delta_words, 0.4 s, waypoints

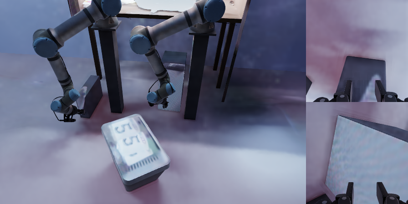R 112 1092 1385, 37 61 70, -15 -70 70, 36. L -564 1154 1296, 23 76 61, -97 16 16, 36. Camera 1230, 0 63 78, 100 0 0

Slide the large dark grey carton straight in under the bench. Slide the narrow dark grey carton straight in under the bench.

R right 9 up 4 away 43 tipnear 2 cw 2 open 1 L down 1 away 53 cw 3 close 1
